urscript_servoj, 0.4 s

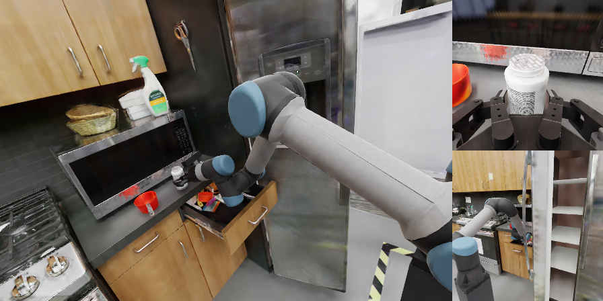R joints -175 -28 86 -217 -75 -6, 819 277 52, 87 35 -35, 37 -93 0, 49. Camera 25 504 483, 78 -49 -40, -60 -78 -20
servoj([-3.0482, -0.4934, 1.4983, -3.7809, -1.3008, -0.1046])
rq_move(107)

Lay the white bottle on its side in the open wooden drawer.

servoj([-3.0481, -0.5430, 1.5230, -3.7594, -1.3009, -0.1044])
rq_move(227)
